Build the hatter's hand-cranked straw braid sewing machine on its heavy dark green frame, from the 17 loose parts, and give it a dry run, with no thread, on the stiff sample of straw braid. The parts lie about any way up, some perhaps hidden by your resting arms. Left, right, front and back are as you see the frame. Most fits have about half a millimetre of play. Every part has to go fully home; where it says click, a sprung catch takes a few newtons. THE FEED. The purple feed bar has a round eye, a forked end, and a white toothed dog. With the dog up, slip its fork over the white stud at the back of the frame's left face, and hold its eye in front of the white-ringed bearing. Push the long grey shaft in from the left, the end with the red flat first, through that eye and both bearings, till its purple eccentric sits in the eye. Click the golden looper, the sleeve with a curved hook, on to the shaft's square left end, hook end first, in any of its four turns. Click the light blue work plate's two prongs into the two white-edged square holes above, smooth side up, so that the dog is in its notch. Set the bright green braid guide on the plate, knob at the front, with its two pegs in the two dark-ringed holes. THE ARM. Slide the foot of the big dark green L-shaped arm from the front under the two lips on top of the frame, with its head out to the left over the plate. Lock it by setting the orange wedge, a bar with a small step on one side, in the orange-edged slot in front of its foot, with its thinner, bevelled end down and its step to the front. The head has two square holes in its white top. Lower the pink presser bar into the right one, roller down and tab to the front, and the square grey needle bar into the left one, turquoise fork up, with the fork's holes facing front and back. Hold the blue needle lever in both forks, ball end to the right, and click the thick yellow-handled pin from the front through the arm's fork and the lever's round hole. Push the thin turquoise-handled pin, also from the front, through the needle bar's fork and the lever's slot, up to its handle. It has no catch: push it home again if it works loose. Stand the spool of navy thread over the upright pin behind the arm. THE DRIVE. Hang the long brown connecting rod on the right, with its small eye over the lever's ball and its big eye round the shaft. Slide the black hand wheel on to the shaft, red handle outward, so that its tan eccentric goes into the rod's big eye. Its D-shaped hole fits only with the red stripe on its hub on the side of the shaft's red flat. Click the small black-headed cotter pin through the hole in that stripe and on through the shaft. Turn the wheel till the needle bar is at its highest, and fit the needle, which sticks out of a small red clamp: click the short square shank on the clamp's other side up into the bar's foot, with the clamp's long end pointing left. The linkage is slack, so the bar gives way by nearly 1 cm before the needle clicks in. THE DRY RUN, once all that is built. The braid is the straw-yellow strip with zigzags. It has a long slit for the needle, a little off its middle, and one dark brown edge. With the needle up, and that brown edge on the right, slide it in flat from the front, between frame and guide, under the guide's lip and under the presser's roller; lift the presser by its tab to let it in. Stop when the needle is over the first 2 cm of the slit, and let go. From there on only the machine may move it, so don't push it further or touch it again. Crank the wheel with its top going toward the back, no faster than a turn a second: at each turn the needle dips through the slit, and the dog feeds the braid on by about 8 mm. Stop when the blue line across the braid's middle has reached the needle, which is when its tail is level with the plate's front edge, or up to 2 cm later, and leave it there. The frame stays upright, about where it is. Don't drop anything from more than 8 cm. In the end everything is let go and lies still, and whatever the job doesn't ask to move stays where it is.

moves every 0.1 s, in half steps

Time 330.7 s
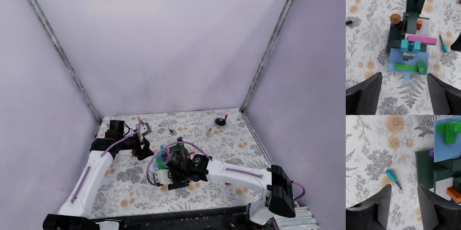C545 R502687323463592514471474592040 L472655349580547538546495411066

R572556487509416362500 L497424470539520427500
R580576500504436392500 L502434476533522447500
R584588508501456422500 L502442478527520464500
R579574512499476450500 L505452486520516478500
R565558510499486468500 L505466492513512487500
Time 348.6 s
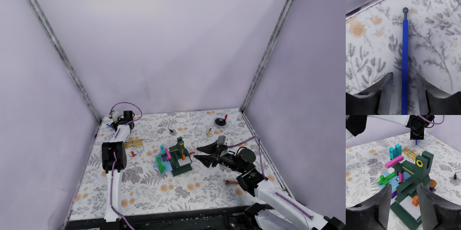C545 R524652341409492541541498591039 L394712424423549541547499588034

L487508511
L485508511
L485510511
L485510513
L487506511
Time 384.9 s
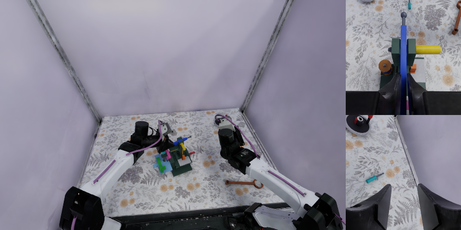C545 R582660370547528584580446473040 L500661358588533533535498406008

R572636565509580573500
R545632555513584574500
R511622531520582564500
R495618512519582552500
R485606489519580534500
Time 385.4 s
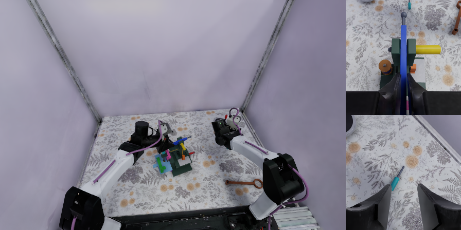C545 R588685384566548558573480434040 L500661358588533533535498406008

R484594474520578520500
R477570464524570502500
R468552459527562491500
R466528459528548479500
R470510459529538471500
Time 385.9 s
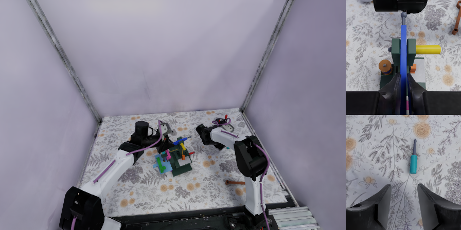C545 R577702384579549537544497410040 L500661358588533533535498406008

R507506465521526470500
R539506474513516471500
R556502481506508474500
R558502485500504478500
R546500484496500480500
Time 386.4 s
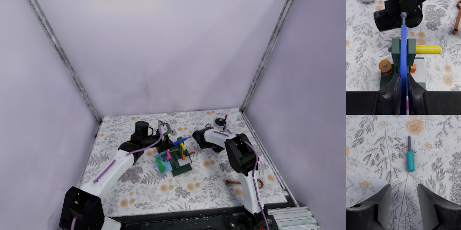C545 R579706384585542532534504406040 L500661358588533533535498406008

R530494485496498482500
R522488482494496481500
R520486480492496479500
R520486478492496479500
R520488478490496481500
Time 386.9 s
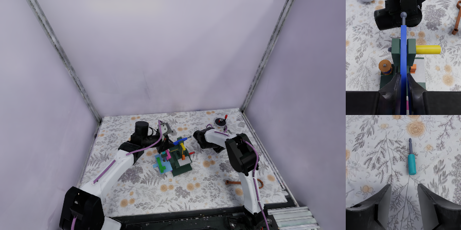C545 R580706384586540533534505406040 L500661358588533533535498406008

R518490478490496483500
R514490481491496487500
R507490489495498491500
R503490494
R498490500
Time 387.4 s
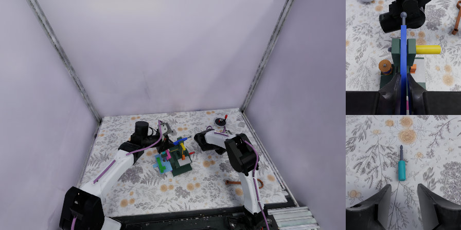C545 R583706381588535532535498406040 L500661358588533533535498406008

R498494502
R496496504
R495496506
R495496506
R495496506
R495496506
R495496506
R497496506
R498496504
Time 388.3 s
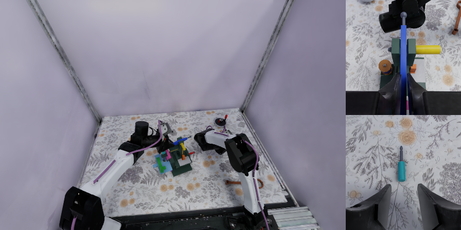C545 R583705381588534532535498406040 L500661358588533533535498406008

hold
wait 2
R505510507
R513520509
R519530514
R525536510
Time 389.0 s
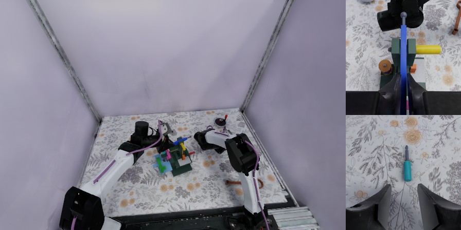C545 R583706384587535534535502406040 L500661358588533533535498406008

R532538505496498500500
R526532500
R520528500
R516522502
R518524500
